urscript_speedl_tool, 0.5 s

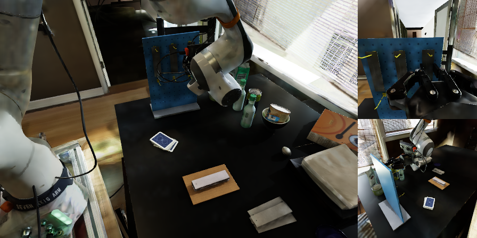R 47 329 804, -29 -1 96, 96 0 29, 31. Camera 626, -2 65 76, 100 2 0

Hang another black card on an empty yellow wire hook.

speedl(in_tool([0.000, 0.001, 0.001, 0.01, 0.00, 0.01]), a=5)
rq_move(134)
